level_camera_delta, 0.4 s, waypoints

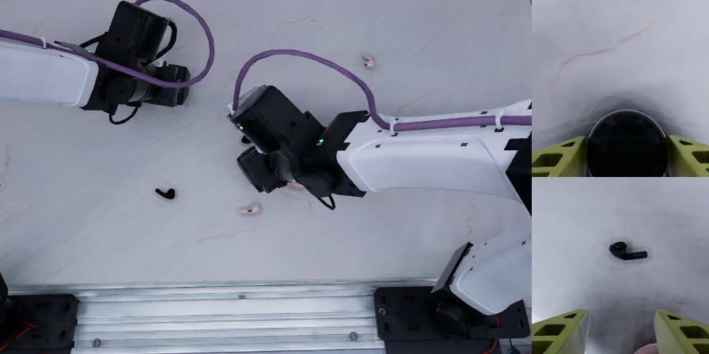R 1 668 333, -28 84 47, 79 -8 61, 43. L -173 690 484, 11 81 58, 98 0 -19, 50. Camera 706, 0 91 41, 100 0 0

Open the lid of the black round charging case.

R493487525514521519501 L500500500500500500459
